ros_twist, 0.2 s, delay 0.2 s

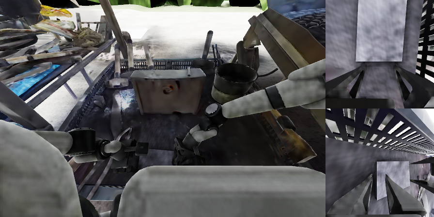R 225 6 483, -47 47 -75, 6 86 51, 31. L 236 185 472, 0 -36 -93, -100 -1 0, 73. Base. Camera 66 60 977, 68 1 -73, 1 -100 -1

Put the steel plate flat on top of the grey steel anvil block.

right_twist: {linear: {x: 0.003, y: 0.031, z: 0.005}, angular: {x: 0.02, y: -0.03, z: 0.06}}
right_gripper: {position: 0.032}
left_twist: {linear: {x: 0.005, y: 0.008, z: 0.004}, angular: {x: 0.03, y: -0.02, z: 0.02}}
left_gripper: {position: 0.073}
cmd_vel: {linear: {x: 0.000, y: 0.000}, angular: {z: 0.00}}
